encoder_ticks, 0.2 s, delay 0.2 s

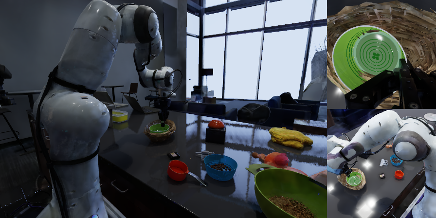R joints 1 26 19 -105 -7 121 95, 571 193 72, -16 -1 -99, 94 30 -16, 3. Camera -133 -422 370, 74 64 -21, 65 -76 -2
2054,2343,2266,858,1964,3424,3124,3

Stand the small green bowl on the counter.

2052,2295,2272,889,1982,3345,3115,0
